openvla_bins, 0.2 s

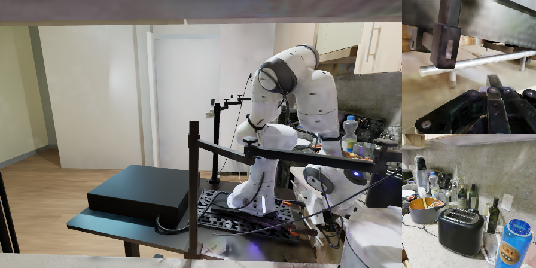R 498 384 887, 3 75 67, 2 -67 75, 0. Camera 687, 0 -97 -23

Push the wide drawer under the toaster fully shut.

143 128 128 125 139 116 1
